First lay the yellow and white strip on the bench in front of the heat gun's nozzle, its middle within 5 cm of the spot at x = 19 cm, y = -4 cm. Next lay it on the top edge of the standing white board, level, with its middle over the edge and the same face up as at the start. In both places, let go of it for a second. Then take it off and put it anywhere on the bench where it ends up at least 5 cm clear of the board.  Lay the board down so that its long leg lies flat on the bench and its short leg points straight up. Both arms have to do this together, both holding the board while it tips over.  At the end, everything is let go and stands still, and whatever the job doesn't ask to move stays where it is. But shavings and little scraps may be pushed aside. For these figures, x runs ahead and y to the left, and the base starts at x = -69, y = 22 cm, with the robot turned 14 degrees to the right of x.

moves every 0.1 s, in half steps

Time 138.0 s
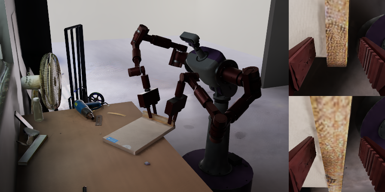C520 R513697690521596484561500579045e486592787 L541697668483598514562500578045e591661585 E500541

R488430510 L507428495e476482513
R489438508 L504436495e477490515
R491450505 L505450498
R495474502 L503476499
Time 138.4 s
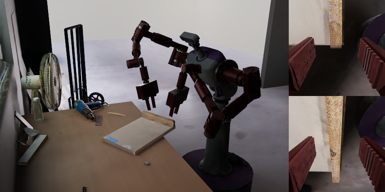C520 R511686692521596484561500579045e488586791 L543684667483598514563500578045e587657586 E500541

R500492500e507490499 L498494499
Re506492496
hold
hold
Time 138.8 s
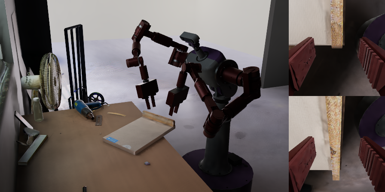C520 R510685692521596484562499579045e488585792 L543684667482597514562500578045e587656586 E500541

hold
hold
hold
hold
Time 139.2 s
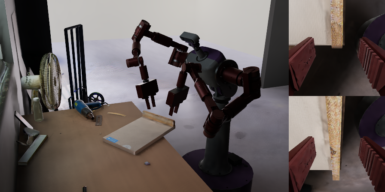C520 R510685692521596484562499579045e488585792 L543684667482597514562500578045e587656586 E500541

hold
hold
hold
hold
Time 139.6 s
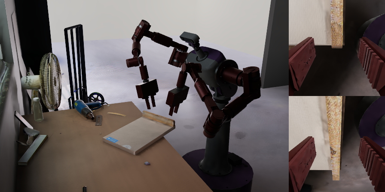C520 R510685692521596484562499579045e488585792 L543684667482597514562500578045e587656586 E500541

hold
hold
hold
hold
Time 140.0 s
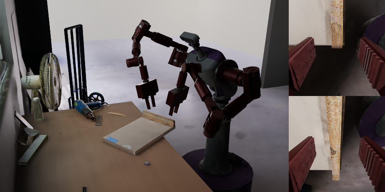C520 R510685692521596484562499579045e488585792 L543684667482597514562500578045e587656586 E500541

done
